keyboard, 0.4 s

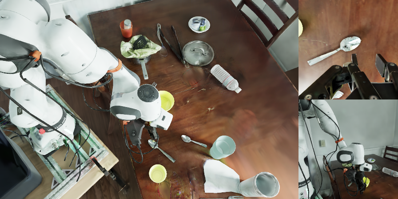R 11 983 318, 4 100 -7, -37 8 93, 36. Camera 1088, 0 90 44, 100 0 0

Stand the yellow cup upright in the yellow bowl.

> d10 r6 s45 k1 e6 l1 x1
